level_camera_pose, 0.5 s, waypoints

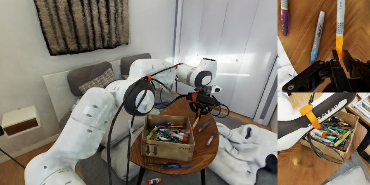R 342 534 709, -1 100 -2, -82 0 58, 10. Camera 586, -1 45 89, 100 3 0
R585634427499600498418500558010

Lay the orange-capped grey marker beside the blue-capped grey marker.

R586640427500600500419500558000
